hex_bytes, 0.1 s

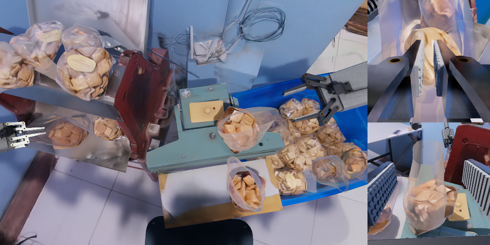R 269 589 272, -94 24 -23, -27 -14 95, 64. L -508 862 298, 73 58 36, 36 12 -93, 9. Camera 896, 0 93 36, 100 0 0

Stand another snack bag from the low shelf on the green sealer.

8008008008008008003027FF8068038027FA811EDA
